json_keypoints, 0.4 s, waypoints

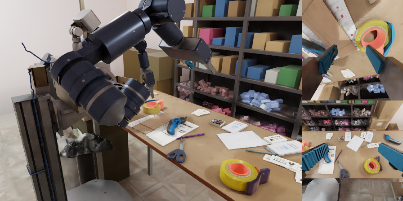R 262 -494 415, 79 1 -61, 1 -100 0, 92. L 423 -3 142, 16 -12 -98, 40 91 -5, 53. Camera -358 -980 579, 58 73 -35, 78 -62 0
{"right": {"points": [167.1, -495.5, 488.3, 261.3, -438.5, 414.9, 262.8, -550.0, 414.9]}, "left": {"points": [404.4, 11.0, 259.8, 438.2, 30.0, 140.5, 408.7, -36.9, 143.9]}}

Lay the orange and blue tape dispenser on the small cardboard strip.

{"left": {"points": [422.3, 16.3, 230.5, 453.6, 45.4, 112.5, 430.9, -24.3, 112.0]}}
